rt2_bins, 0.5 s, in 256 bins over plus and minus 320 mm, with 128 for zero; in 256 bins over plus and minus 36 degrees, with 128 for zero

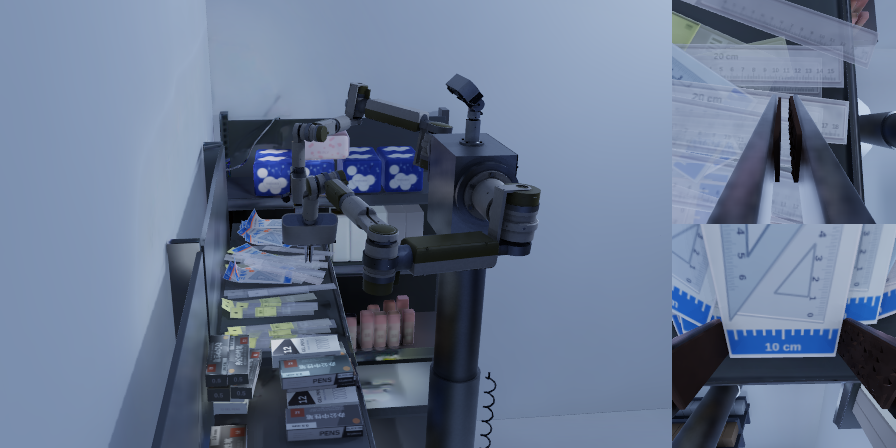R 466 -306 45, 1 -1 -100, 0 -100 1, 80. L 454 -28 33, 1 -50 -86, -100 1 -1, 5. Camera 566 1774 793, -10 -93 -34, -99 11 0

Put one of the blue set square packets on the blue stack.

0 128 128 126 128 128 130 29 128 128 128 128 128 128 245
